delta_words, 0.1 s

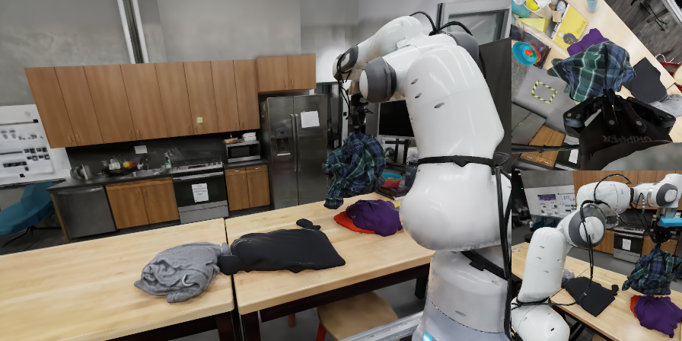R 469 112 973, -4 100 0, -67 -3 -74, 10. Camera 566, -2 26 97, 100 9 0

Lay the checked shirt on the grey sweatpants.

R left 3 up 61 near 16 cw 2 tipright 2 close 10
